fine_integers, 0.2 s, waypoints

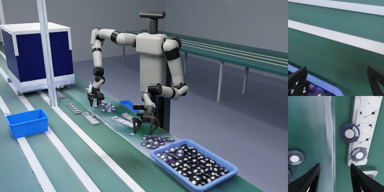R 247 -351 71, 11 -6 -99, 91 -40 12, 45. L 590 282 185, 73 13 -67, -2 -98 -20, 89. Base. Camera 1628 960 825, -79 -51 -34, -54 84 0
24749,-35111,7146,25399,16544,906,4508,58965,28203,18481,-27147,1422,-11675,8923,0,0,0

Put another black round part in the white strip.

21538,-35589,7056,25701,16700,594,4659,58966,28205,18474,-27141,1420,-11661,8923,-5,2,-2
